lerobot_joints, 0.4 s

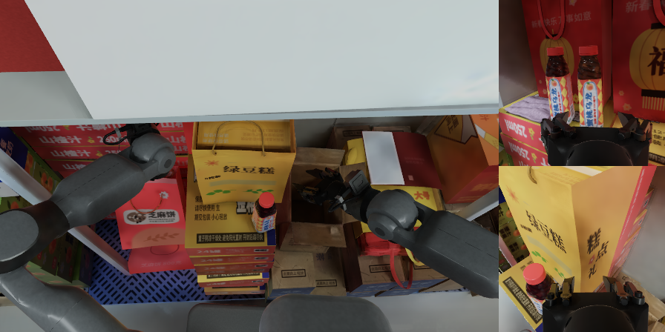R joints 80 31 -112 124 112 -26 8, 491 -80 66, 52 51 -68, 72 -69 3, 52. L joints 123 40 -79 -96 -117 -11 -65, 707 415 129, 83 50 -23, 50 -86 -4, 89. Camera 33 57 1077, 43 0 -90, 4 -100 2
{"right_j1.pos": 80.1, "right_j2.pos": 31.4, "right_j3.pos": -111.9, "right_j4.pos": 124.3, "right_j5.pos": 111.7, "right_j6.pos": -25.8, "right_j7.pos": 8.0, "right_grip.pos": 58, "left_j1.pos": 123.4, "left_j2.pos": 40.0, "left_j3.pos": -78.5, "left_j4.pos": -95.7, "left_j5.pos": -116.8, "left_j6.pos": -10.9, "left_j7.pos": -64.8, "left_grip.pos": 99}

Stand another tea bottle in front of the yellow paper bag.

{"right_j1.pos": 80.1, "right_j2.pos": 31.4, "right_j3.pos": -111.9, "right_j4.pos": 124.3, "right_j5.pos": 111.7, "right_j6.pos": -25.8, "right_j7.pos": 8.0, "right_grip.pos": 58, "left_j1.pos": 122.4, "left_j2.pos": 44.6, "left_j3.pos": -79.9, "left_j4.pos": -91.3, "left_j5.pos": -120.6, "left_j6.pos": -11.9, "left_j7.pos": -68.9, "left_grip.pos": 100}
